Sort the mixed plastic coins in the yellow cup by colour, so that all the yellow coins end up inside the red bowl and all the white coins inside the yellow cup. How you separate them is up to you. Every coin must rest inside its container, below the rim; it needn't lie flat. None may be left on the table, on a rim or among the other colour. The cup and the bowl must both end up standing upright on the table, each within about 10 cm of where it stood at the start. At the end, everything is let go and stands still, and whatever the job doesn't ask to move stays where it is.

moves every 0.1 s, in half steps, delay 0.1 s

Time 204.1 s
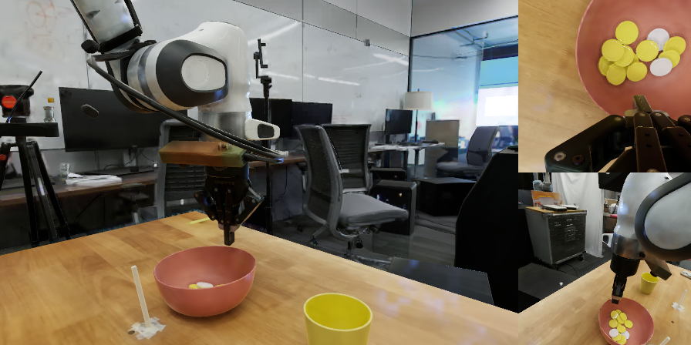C508 R489552394501600503408500540000e427414320

R508490511494506501500
R501486508496506501500
R499482506498506500500
R497478507498506500500
R497480507
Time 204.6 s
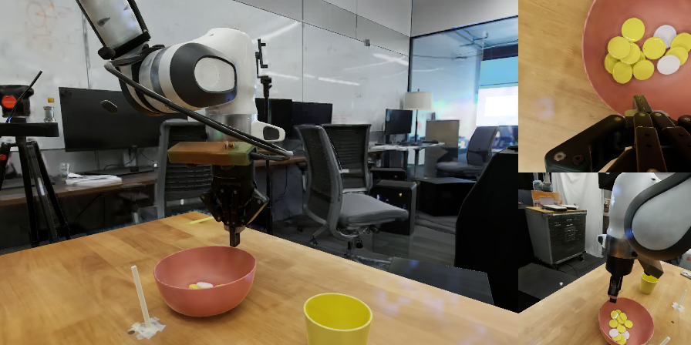C508 R491552395501600500409501542000e428416323

R497484505
R496488501
R497492496
R497494494
R497498494
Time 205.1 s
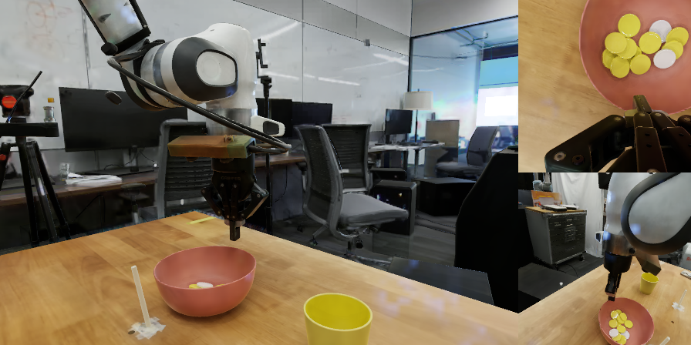C508 R491551396501600500410501543000e427416323

R497500494
R495502495
R495502497
R497500496
hold
hold
